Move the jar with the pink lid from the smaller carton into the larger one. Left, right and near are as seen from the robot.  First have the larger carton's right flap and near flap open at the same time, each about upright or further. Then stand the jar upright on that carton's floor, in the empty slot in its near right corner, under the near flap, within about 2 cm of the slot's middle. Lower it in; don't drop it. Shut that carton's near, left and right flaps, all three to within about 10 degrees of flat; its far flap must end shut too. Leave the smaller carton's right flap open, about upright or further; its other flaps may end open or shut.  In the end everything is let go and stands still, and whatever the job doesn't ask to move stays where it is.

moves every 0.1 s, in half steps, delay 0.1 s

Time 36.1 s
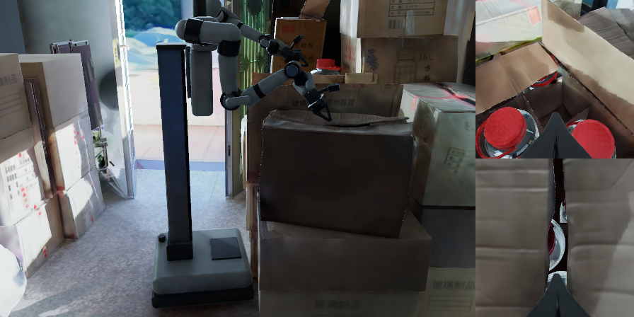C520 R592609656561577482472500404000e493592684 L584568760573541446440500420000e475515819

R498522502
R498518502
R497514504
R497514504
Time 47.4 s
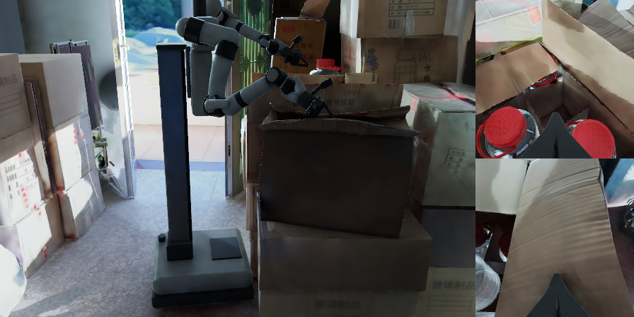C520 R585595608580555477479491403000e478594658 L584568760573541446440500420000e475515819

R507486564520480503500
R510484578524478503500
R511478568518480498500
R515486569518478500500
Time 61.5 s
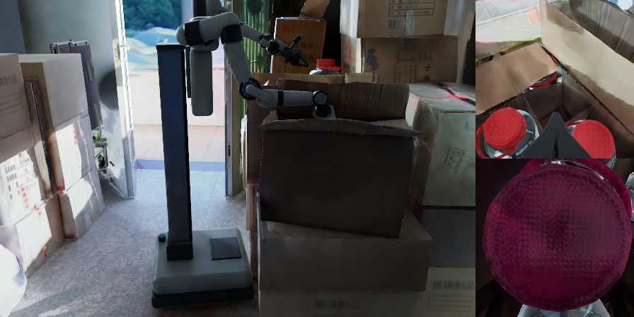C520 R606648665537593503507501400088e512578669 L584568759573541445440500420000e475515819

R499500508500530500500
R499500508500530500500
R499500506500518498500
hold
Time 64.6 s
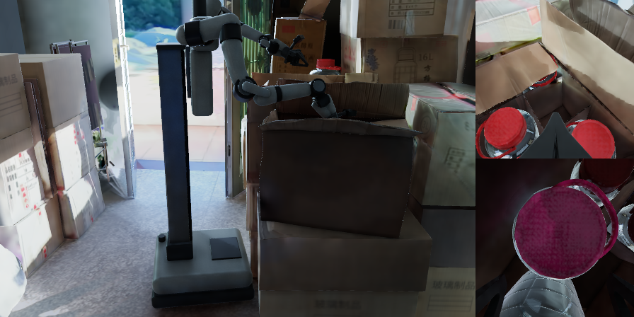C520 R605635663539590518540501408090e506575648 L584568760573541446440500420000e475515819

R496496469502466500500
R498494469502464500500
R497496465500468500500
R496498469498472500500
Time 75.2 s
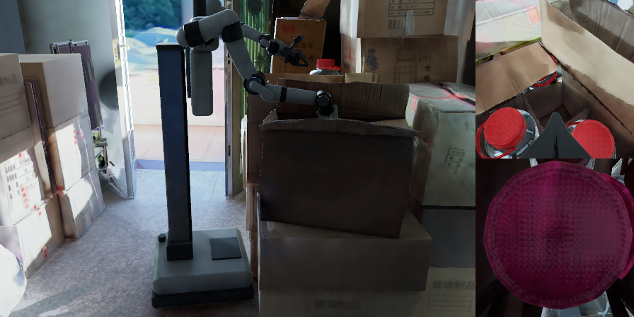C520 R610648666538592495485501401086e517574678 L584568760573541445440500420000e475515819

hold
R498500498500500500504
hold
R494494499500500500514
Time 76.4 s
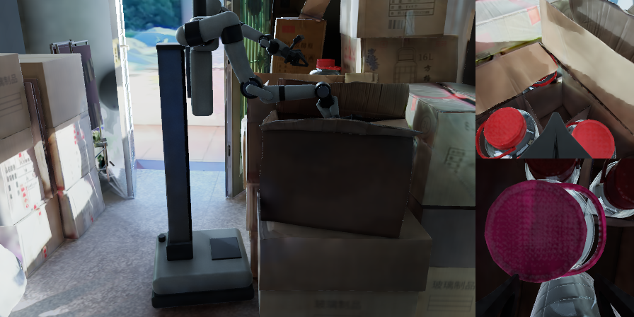C520 R608639659538592498486503401058e514577674 L584568760573541445440500420000e475515819

R505500476508504501500
R504500482508504501478
R500506482508504501477
R501506478508504501486
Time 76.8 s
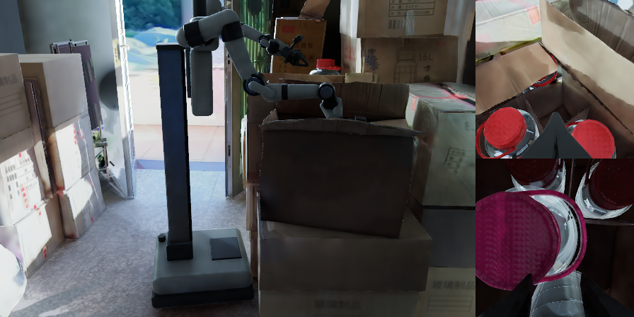C520 R610638653537593499482507402034e517574671 L584568760573541446440500420000e475515819

R501504480508504501500
R500504486508504503500
R500502486506504503500
R502502488506502501500
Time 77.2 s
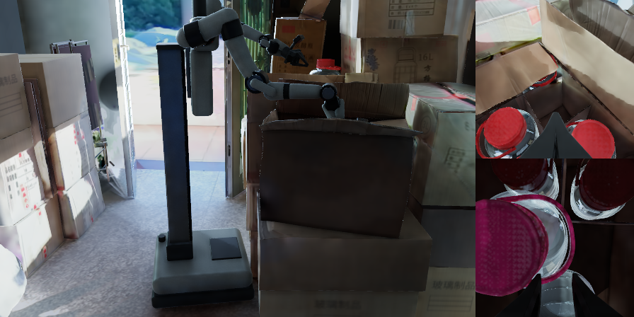C520 R610638649537593500479509403027e519571669 L584568760573541446440500420000e475515819

R502504488506502501500
R497506490506502501500
R497504496
R498504502
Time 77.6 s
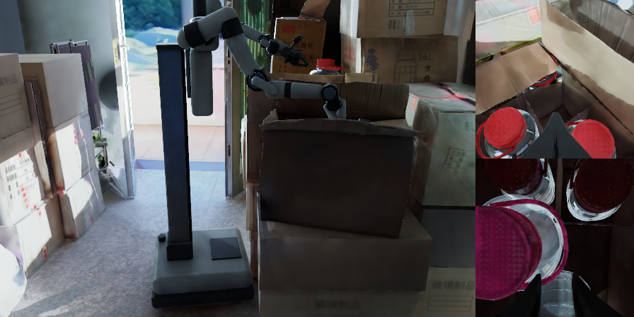C520 R611638646537593501478510403027e520569667 L584568760573541446440500420000e475515819

R496506503
R496506503
R496504501
R496504499
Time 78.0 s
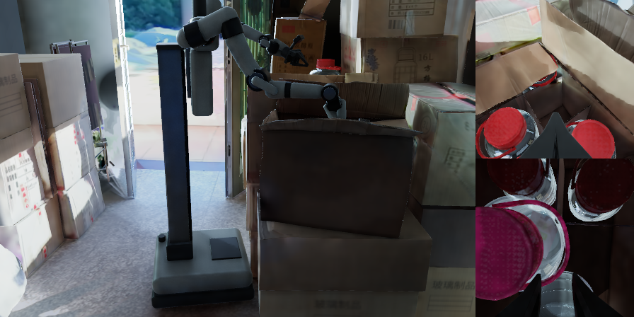C520 R611638646537593502478511403027e520569667 L584568760573541446440500420000e475515819

R496504499
hold
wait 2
R504484527502500498500
R509470552503498496500
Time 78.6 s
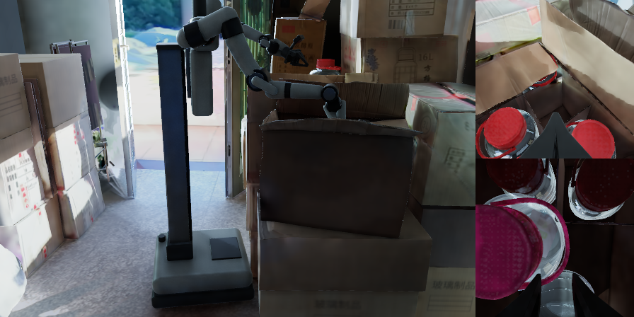C520 R611639647537593503477512403027e520569668 L584568760573541446440500420000e475515819

R512468560
R500488563507494495500
R490502559509492493500
R487508553509492491500
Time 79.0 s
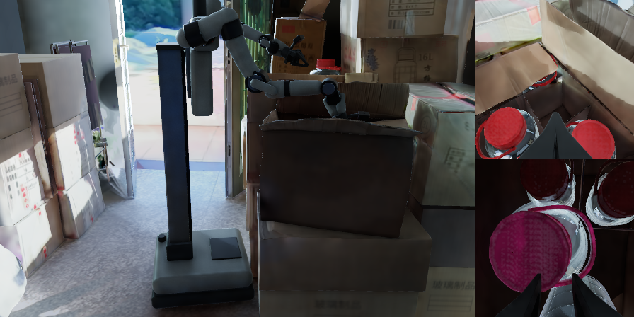C520 R614633656542590507480516403027e518572672 L584568760573541446440500420000e475515819

R487512537506494497500
R491506533504494497500
R496500532504494497500
R497500536507494495500
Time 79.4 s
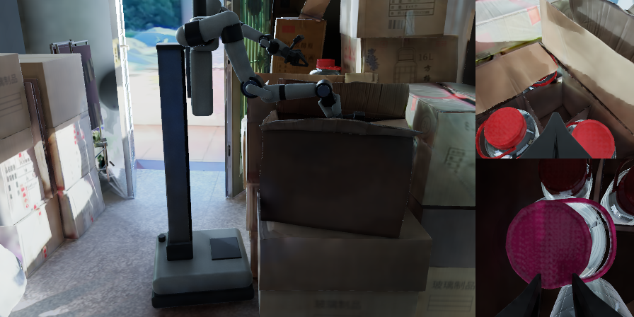C520 R612634662545588512484521403027e514577673 L584568760573541446440500420000e475515819

R494502529504496497500
R495502526504496497500
R497500526504496497500
R497500526504496497500
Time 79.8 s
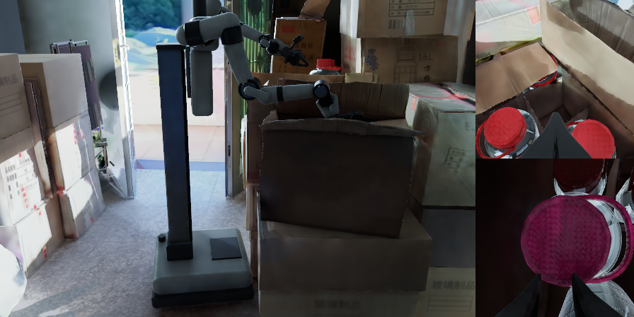C520 R611635666547587516487524404027e512579674 L584568760573541446440500420000e475515819

R497500526
R499500522
R500498514
R501498508
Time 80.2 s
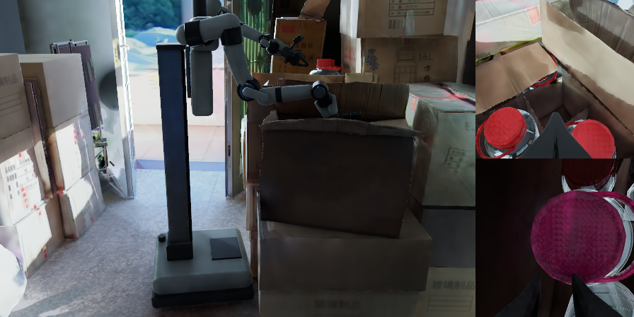C520 R611635669548586518489526404027e511580675 L584568760573541446440500420000e475515819

R501498508
R501498508
R499498508
R499498504
hold
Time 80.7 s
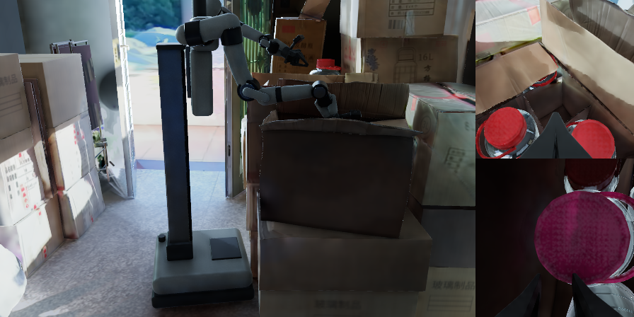C520 R611635670548586518489526404027e511580675 L584568760573541446440500420000e475515818

hold
B500495500
B500491500
B500486501
B500482501
B501481500
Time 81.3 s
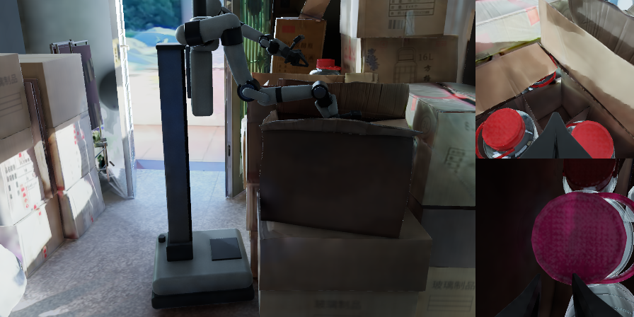C520 R611635668548586518489526404027e511581673 L584568758573541446440500420000e475515817

B501481500
B501481500
B501481500
B501481500
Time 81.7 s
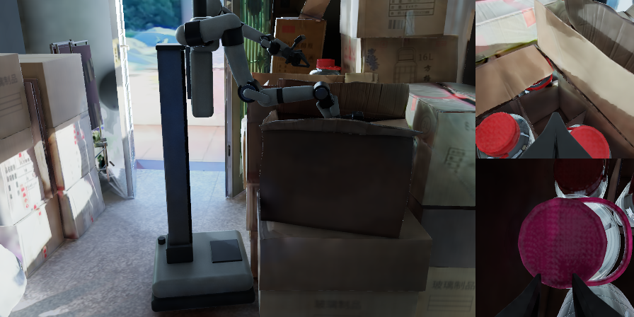C520 R612635663548586518489526404027e511581669 L585568753573541446440500420000e476515812

B501481500
B501481500
B501481500
B501481500
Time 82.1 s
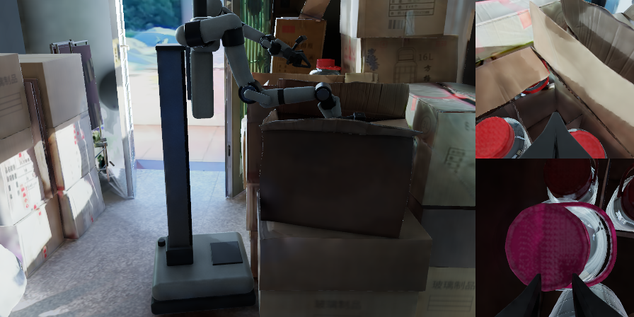C520 R612635659548586518489526404027e512581664 L585568748573541446440500420000e477515807

B501481500
B502480500
B502480500
B502480501
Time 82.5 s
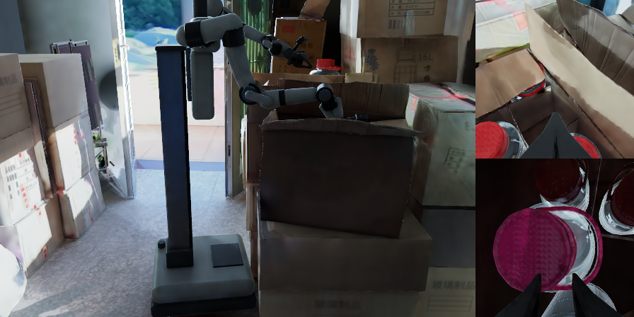C520 R613635654548586518489526404027e513581659 L586568744573541446440500420000e477515802

B501481501
B501481500
B501486500
B501491500
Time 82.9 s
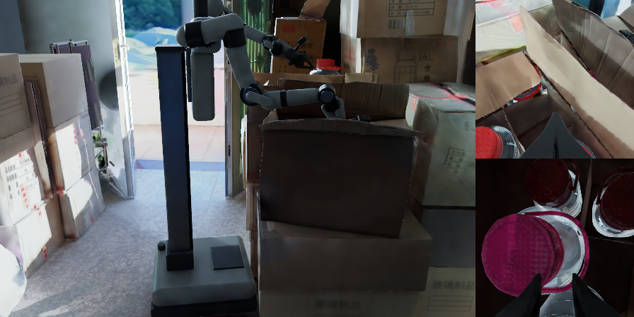C520 R614635649548586518489526404027e514581655 L587568739573541446440500420000e478515798

hold
hold
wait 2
R501520496500498498500
R503540492
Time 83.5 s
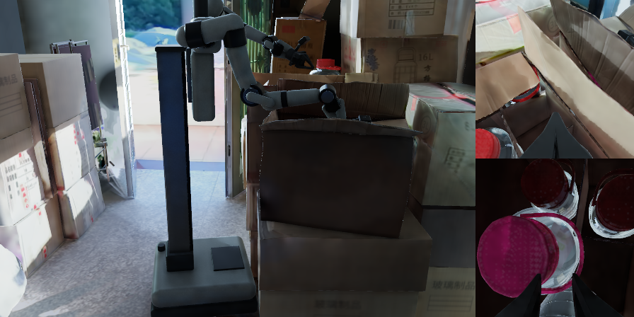C520 R614635647549586518489526404027e514581653 L587568737573541446440500420000e478515796

R497558492
R497558495
R502548498
R502546500
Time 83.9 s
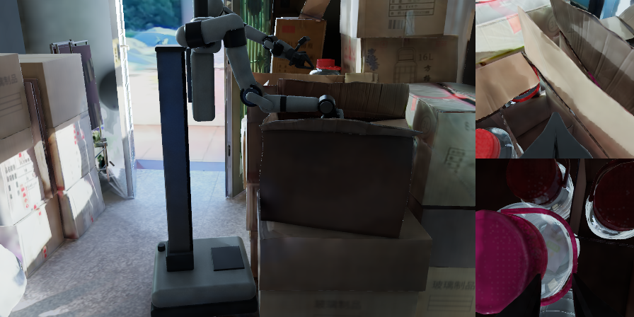C520 R614646646548586518490526404027e514580651 L587568737573541446440500420000e478515796

R508534499
R508526497
R508512497
R506508499
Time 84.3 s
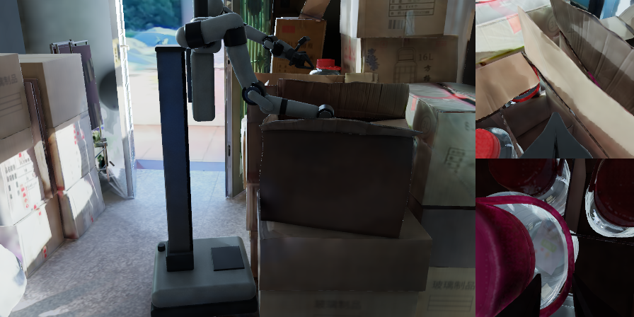C520 R613654646548586518490526404027e516579651 L587568737573541446440500420000e478515796

R508508499
R506512499
R504510499
R506506497
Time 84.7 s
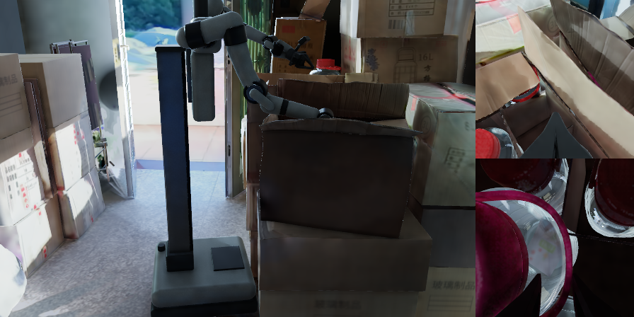C520 R614658646548586518490526404027e517577651 L587568737573541446440500420000e478515796

R504508499
R500514502
R500514502
R495512503
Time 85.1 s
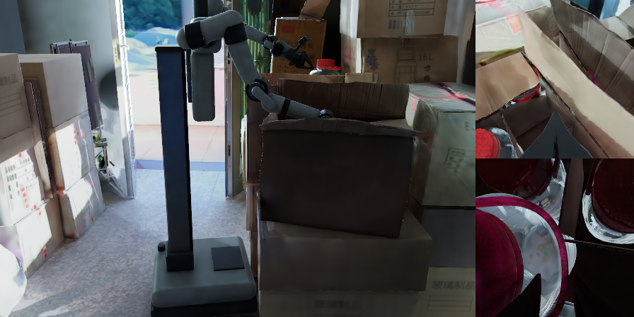C520 R615658645550585517490525404027e519575650 L587568737573541446440500420000e478515796

R500500500500500500500 B500500500
R500500500
hold
R497506504
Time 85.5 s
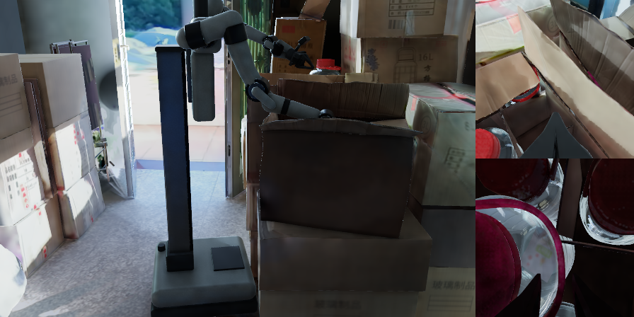C520 R616658645550585517490525404028e519575650 L587568737573541446440500420000e478515796

hold
hold
R498504500
R500506498
R501506496500500500495
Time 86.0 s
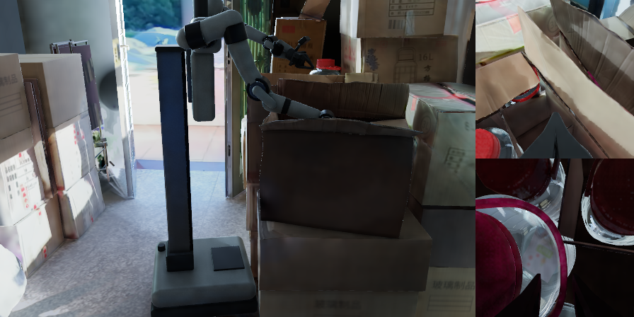C520 R616658645550585517490525404028e520574650 L587568737573541446440500420000e478515796

R501508496500498500495
R497508495500500500495
R493506495500500502495
R493506495500500500495
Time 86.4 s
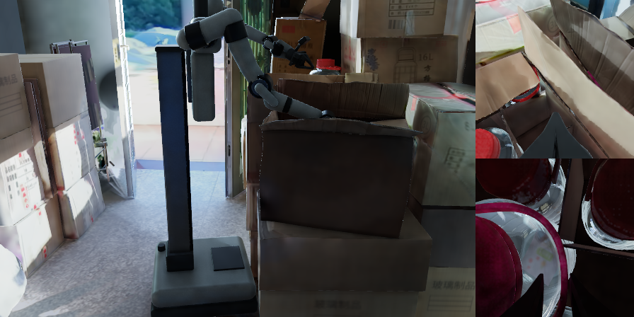C520 R617659645551585517490525404022e522572650 L587568737573541446440500420000e478515796

R492508497502500500495
R492508497502500502495
R492506497500500502495
R493506495500500502495
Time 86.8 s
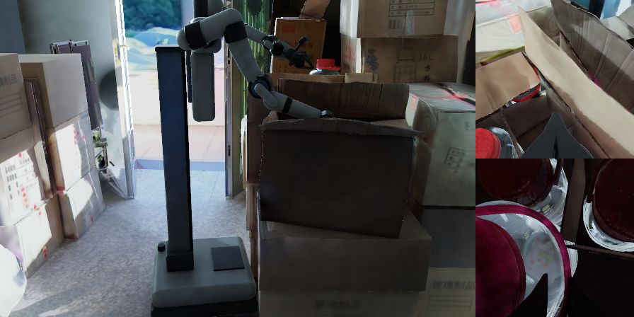C520 R617659645551584517490526404015e522573650 L587568738573541446440500420000e478515796

R493506495500500502495
R492506497500500502495
R493506495500500502495
R494506497500500502495
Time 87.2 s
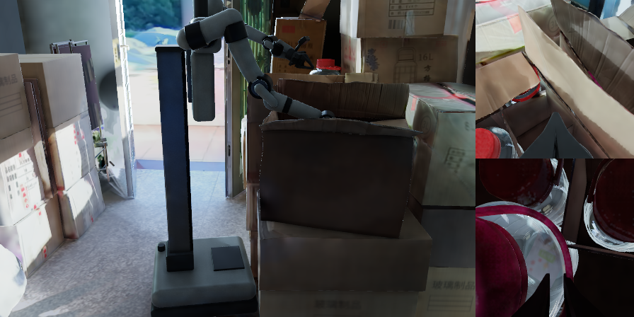C520 R617658645552584518491526404012e522573650 L587568738573541446440500420000e478515796

R494504497500500502495
R494504497500500502508
R494504499
R494504499
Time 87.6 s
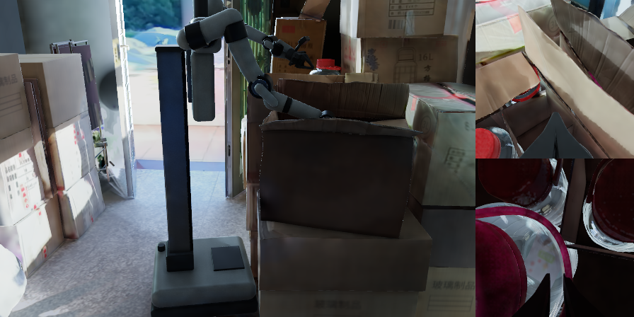C520 R617659645551584518491526404011e522572650 L587568738573541446440500420000e478515796

R494504499
R494504499
R494504499
R496500501498500502500
R497496504496500501500
R497490506490500503500
R501484506486500502500
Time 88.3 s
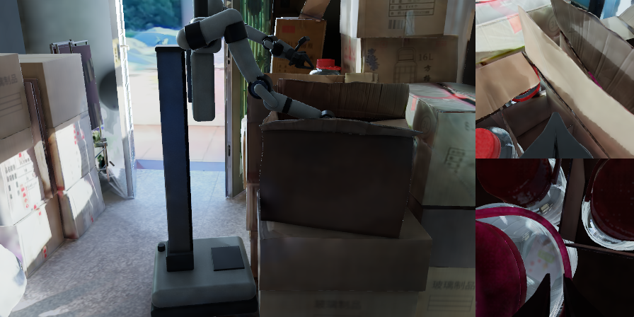C520 R617658645551585516490524404011e521573650 L587568738573541446440500420000e478515796

R505472509482500500500
R509460509476500499500
R511454512472500498500
R516448518472498496508
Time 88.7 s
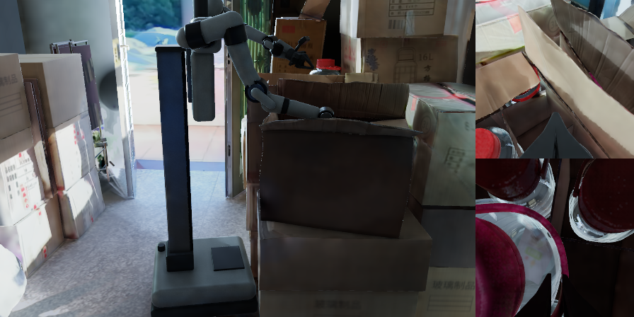C520 R614656643547588503489509401009e518577652 L587568738573541446440500420000e478515796

R519442523473498494500
R500500500500500500500
R500500500500500500508
R503492494
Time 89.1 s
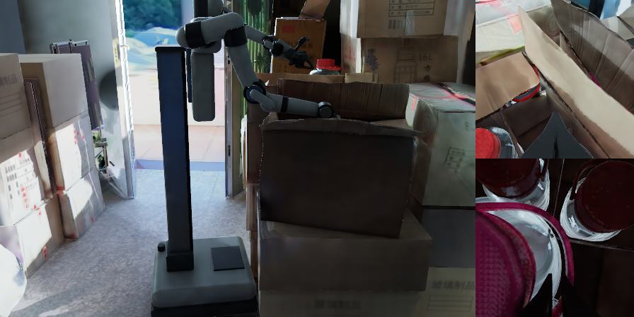C520 R614654644546588493490497401007e516579655 L587568738573541446440500420000e478515796

R510480503494500497500
R515480508499500496508
R515480508
R515480506
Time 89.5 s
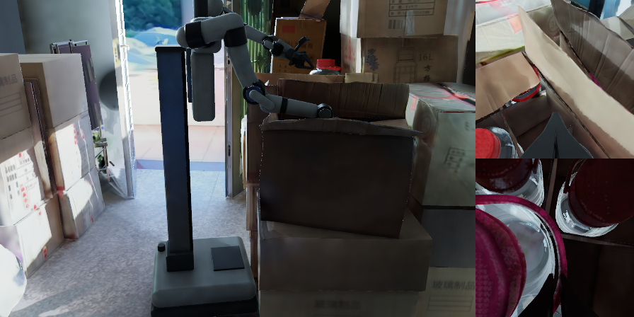C520 R613655643545589491489495401005e516579655 L587568738573541446440500420000e478515796

R514482504501500496508
R507490505
R507492505
R505494505502498498508
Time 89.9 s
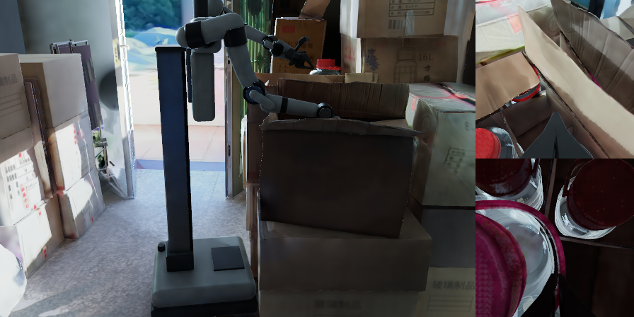C520 R613654643546588490489495401003e516579655 L587568738573541446440500420000e478515796

R503496505
hold
R500500502502500500496
hold
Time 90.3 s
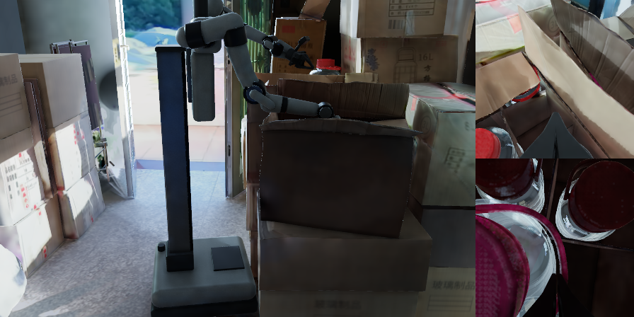C520 R614653643547588490489495401001e516579655 L587568738573541446440500420000e478515796

hold
hold
R500498500506504501507
R498496498510508499507
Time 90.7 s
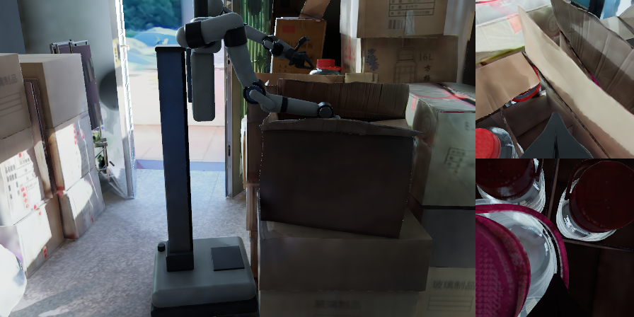C520 R614653644547588491489496401000e516579655 L587568738573541446440500420000e478515796

R499496494512510500508
R498496498514508500506
R496500499516508502506
R498498500514508502505
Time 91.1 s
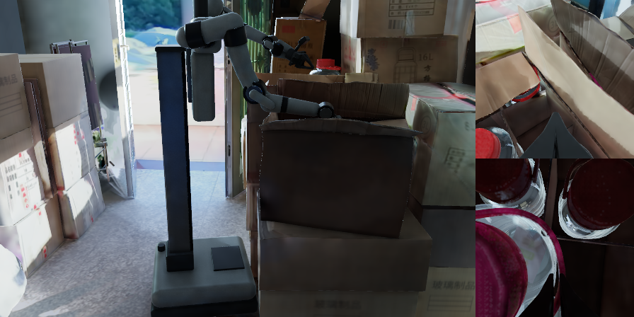C520 R614653643546588496484504401006e516578655 L587568738573541446440500420000e478515796

R500496500514506500514e503496510
R499498504514502498512e501498508
R496504501512502498519
R498504498512500498513
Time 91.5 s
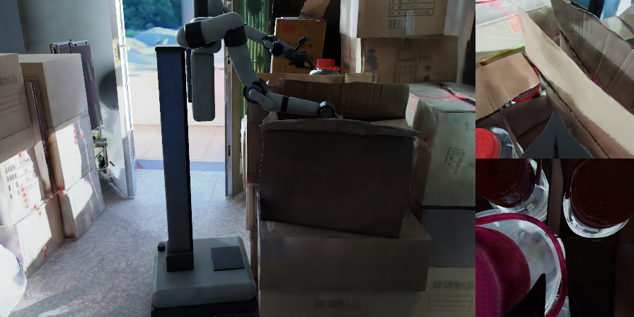C520 R615652643548588503481514403022e517578656 L587568738573541446440500420000e478515796

R492510497510500501508
R493506495
R493506495
R494506497
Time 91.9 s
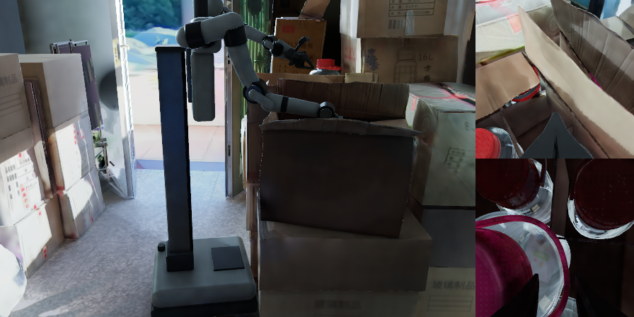C520 R615652643549587507481519404031e517578655 L587568738573541446440500420000e478515796

R494504497
R494504497
R496500497
hold
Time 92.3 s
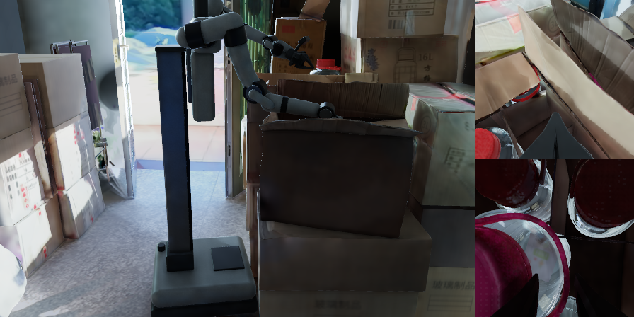C520 R614652643548587508481519404031e517578655 L587568738573541446440500420000e478515796

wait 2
R498506498
R498514498
R498518498
R502516500
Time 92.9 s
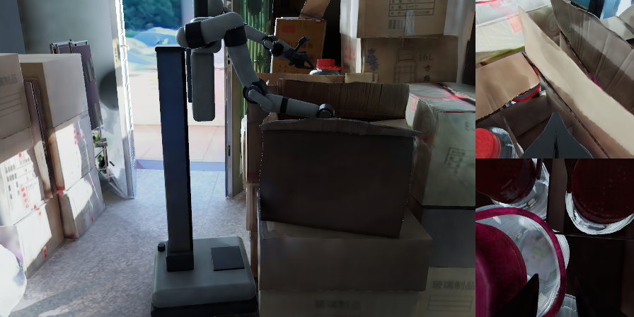C520 R613655643547588508480519404031e517578655 L587568738573541446440500420000e478515796

R510506499
R512502500
R508500501
R506504501
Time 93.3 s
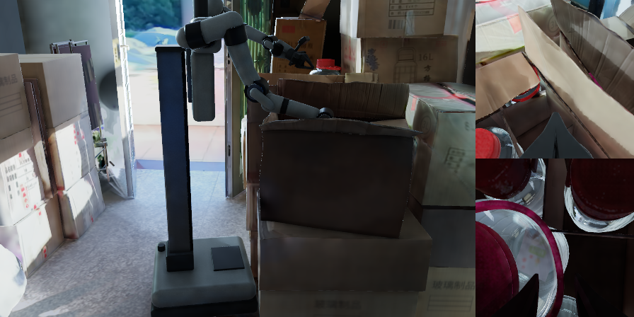C520 R613658643547588508480519404031e518577654 L587568738573541446440500420000e478515796

R506506499
R504506501
hold
hold
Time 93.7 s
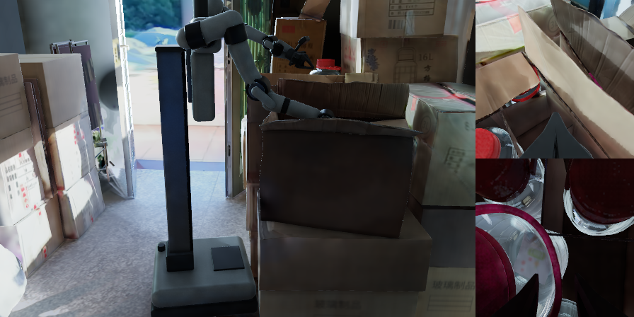C520 R614659642547588508480519404031e519575654 L587568738573541446440500420000e478515796

hold
hold
R500500502498500500495
R500500502500500500495
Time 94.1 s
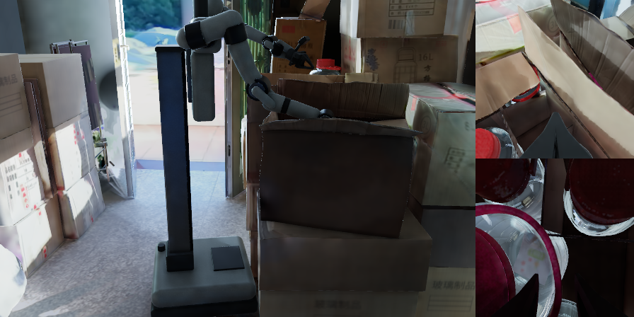C520 R614659642548588508480519404031e520575653 L587568738573541446440500420000e478515796

R500500500498500500495
R498500500498500500495
R498500500498500500495
R496500497500500502495
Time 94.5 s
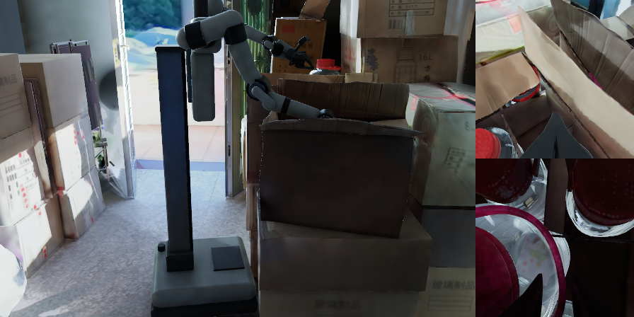C520 R614659643548587508481519404023e520575654 L587568738573541446440500420000e478515796

R495502495500500502495
R499500496498500500495
R499500494498500500495
R499500496498500500495
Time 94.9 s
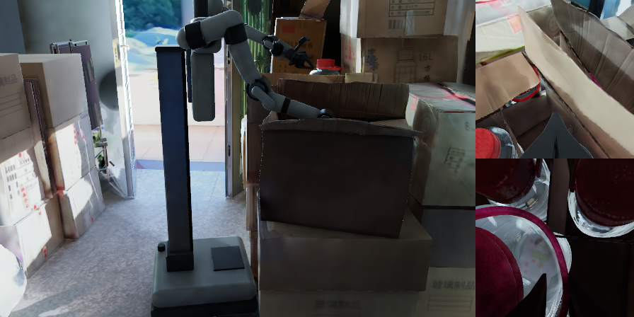C520 R614659643548587508481520404017e520575654 L587568738573541446440500420000e478515796

R497500495500502502495
R497502495500502502495
R499500496498502500495
R497500495500500500495
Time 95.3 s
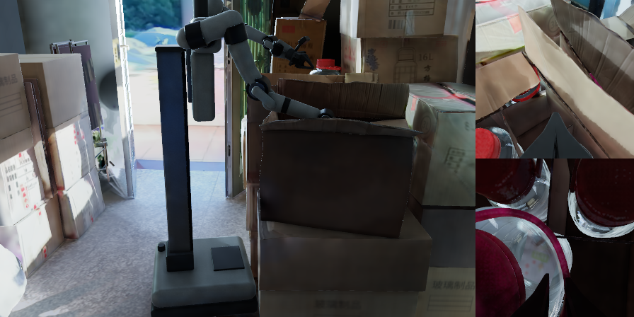C520 R614659643548587508481519404013e520575654 L587568738573541446440500420000e478515796

R497500495500500502495
R498502500500500502508
hold
hold
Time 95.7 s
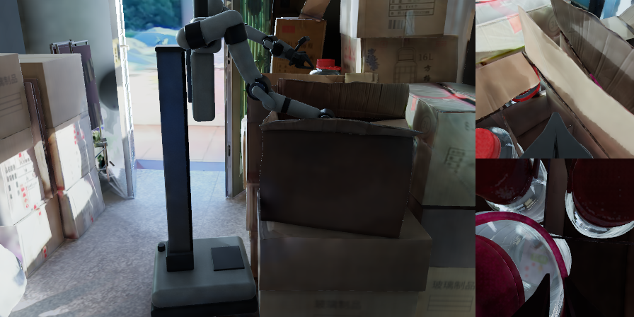C520 R614659643548587507481519404012e520575654 L587568738573541446440500420000e478515796

hold
R502496502498500500500
R504494503
R505490505494500499500
R507486505492500499500
R508480503492500499500
